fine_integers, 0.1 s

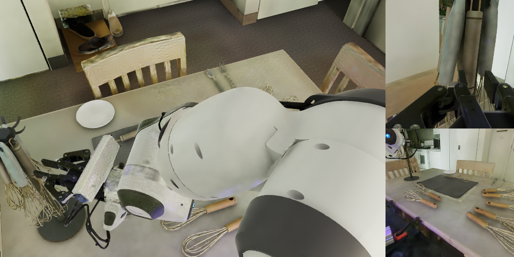R 478 358 314, 61 79 -5, 79 -61 0, 27. Camera -28 204 958, 59 -24 -77, -37 -93 0
47774,35833,31433,-17193,-8433,-16418,2730

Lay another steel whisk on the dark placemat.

48944,37688,30707,-17224,-8451,-16371,2786
